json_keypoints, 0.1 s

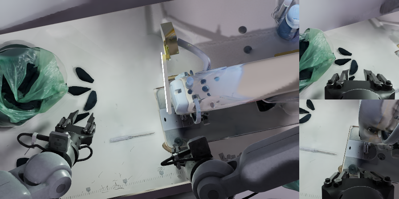R 359 -109 41, 51 9 -86, 18 -98 0, 22. L 476 119 88, 66 -29 -70, -41 -91 -1, 39. Camera 92 32 1321, 30 -7 -95, -22 -98 0
{"right": {"points": [298.5, -119.5, 143.6, 355.5, -87.7, 40.7, 363.0, -129.4, 40.7]}, "left": {"points": [397.4, 154.2, 171.0, 464.0, 92.2, 87.4, 488.3, 146.2, 87.7]}}

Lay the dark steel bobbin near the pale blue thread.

{"right": {"points": [299.3, -120.2, 145.2, 358.0, -96.0, 42.5, 362.8, -123.2, 42.5]}, "left": {"points": [397.3, 154.3, 171.0, 463.7, 91.8, 87.3, 488.5, 146.8, 87.7]}}
